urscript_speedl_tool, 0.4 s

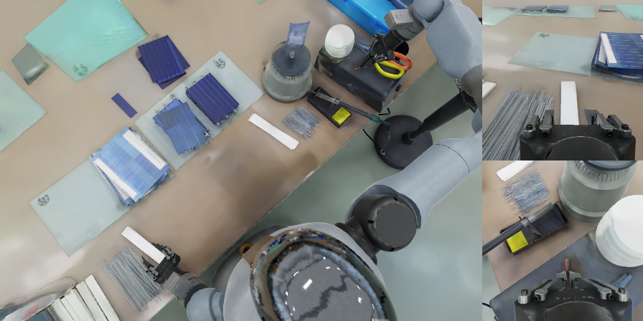R 394 1063 612, -33 94 -9, -27 0 96, 5. L -277 1136 33, -66 57 48, 59 0 81, 46. Camera 1176, 0 96 27, 100 0 0

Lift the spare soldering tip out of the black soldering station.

speedl(in_tool([0.000, 0.000, 0.000, 0.00, 0.00, 0.00]), a=5) # right
rq_move(255) # right
speedl(in_tool([0.009, 0.001, -0.011, 0.00, 0.00, 0.00]), a=5) # left
rq_move(141) # left
